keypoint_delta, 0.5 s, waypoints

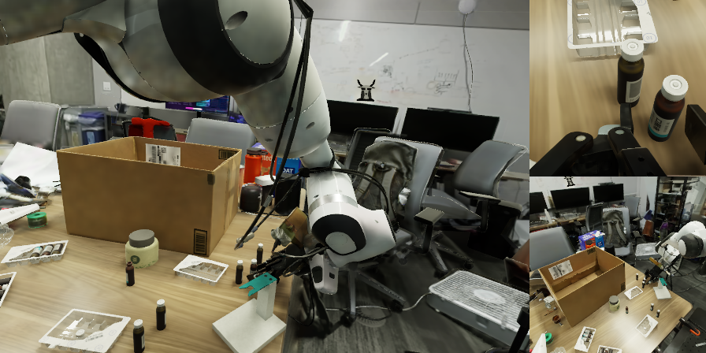R 15 418 578, -74 60 31, 39 1 92, 37. Camera 449, 2 27 96, 100 -9 0

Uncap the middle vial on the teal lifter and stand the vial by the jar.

R499507504499500499504500507
